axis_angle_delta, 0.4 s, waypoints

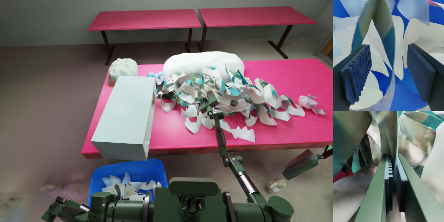R 889 -259 141, 94 -12 -33, 13 -74 66, 5. L 156 450 -170, 55 26 -80, 24 -96 -15, 40. Camera -101 76 1132, 65 2 -76, 2 -100 -1

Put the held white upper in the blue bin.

right position: -1.0 0.0 1.8; rotation: 0.25 -0.19 0.95 0.1; gripper: 0.0
left position: 0.0 0.0 0.0; rotation: -0.72 -0.54 0.44 0.1; gripper: 4.0
